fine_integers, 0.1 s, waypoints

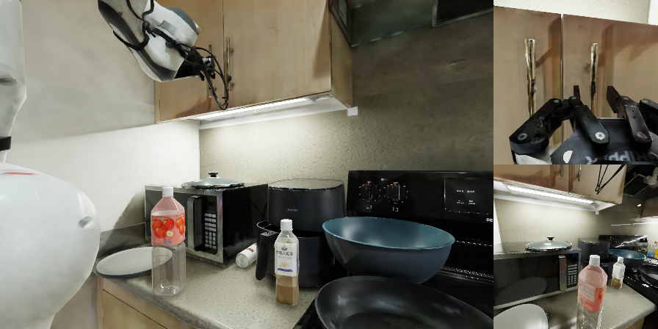R 669 296 655, 97 13 -20, -14 99 -1, 43. Camera -39 -291 316, 86 51 0, 51 -86 -1
66942,29564,65450,-1245,17646,940,4328

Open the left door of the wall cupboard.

68856,30175,65619,-1244,17448,1017,4388
